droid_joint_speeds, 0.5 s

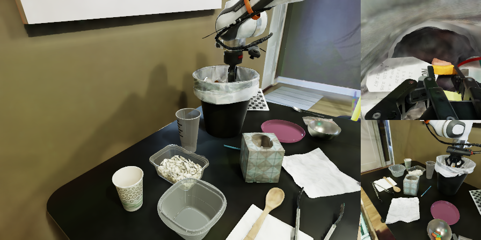R joints -4 44 -16 -79 11 120 -49, 699 -199 210, -2 -1 -100, -46 89 0, 30. Camera 221 604 543, 63 -62 -46, -72 -69 -4

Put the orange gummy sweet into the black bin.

[0.01, 0.00, -0.01, -0.01, 0.01, 0.01, 0.00, 1.00]
